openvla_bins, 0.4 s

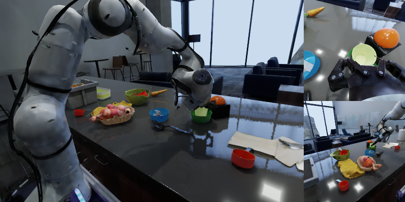R 278 46 900, 26 40 88, 95 3 -30, 74. Camera 436, -7 -94 -34

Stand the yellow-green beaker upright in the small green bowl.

128 128 128 128 129 128 255
